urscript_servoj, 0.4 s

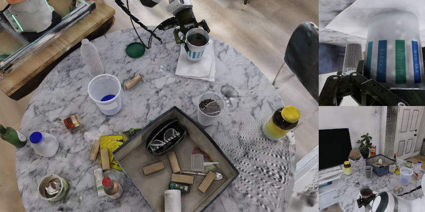R joints 78 63 -36 -98 -65 140 145, 584 361 70, 82 -41 -40, 44 90 0, 88. Camera 914 -271 897, -29 34 -89, 76 65 0
servoj([1.3605, 1.1055, -0.6281, -1.7049, -1.1368, 2.4399, 2.5284])
rq_move(1)

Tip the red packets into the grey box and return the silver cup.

servoj([1.3813, 1.1035, -0.6476, -1.7244, -1.1355, 2.4617, 2.5229])
rq_move(0)
